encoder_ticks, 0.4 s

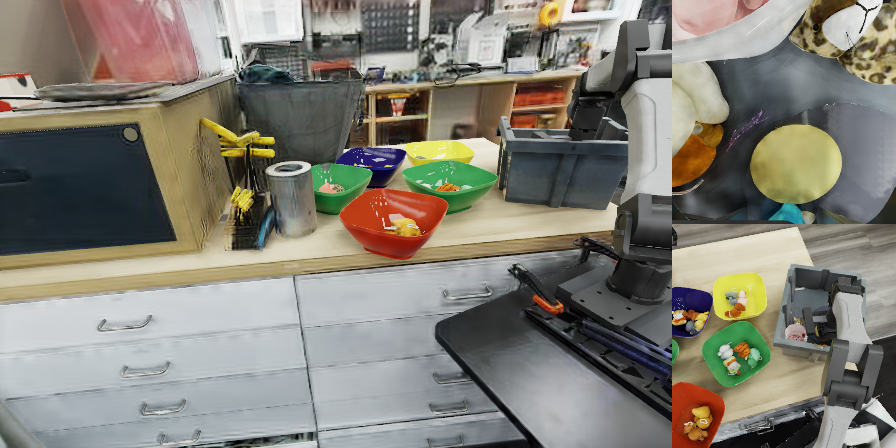R joints -45 134 110 -65 -3 -108, 311 -358 29, 6 2 -100, 89 -46 4, 60. Camera -182 564 386, 82 -33 -48, -41 -91 -6
1537,3576,3305,1314,2015,823,60

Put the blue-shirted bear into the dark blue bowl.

1537,3587,3323,1310,2017,824,56
